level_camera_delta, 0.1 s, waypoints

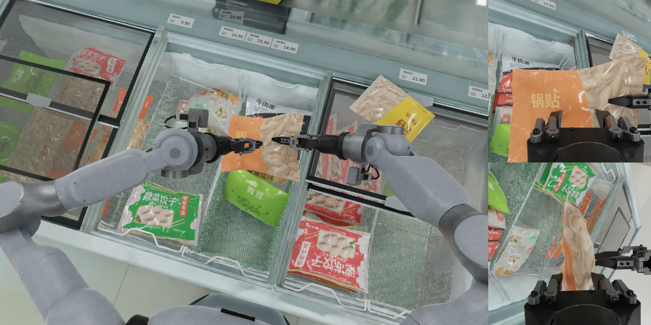R 96 1055 462, -82 49 31, -57 -74 -36, 46. L 22 1060 454, 58 72 37, 81 -50 -31, 53. Camera 1254, 0 94 35, 100 0 0

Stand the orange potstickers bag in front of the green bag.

R498498498504498497459 L487487490499501500505
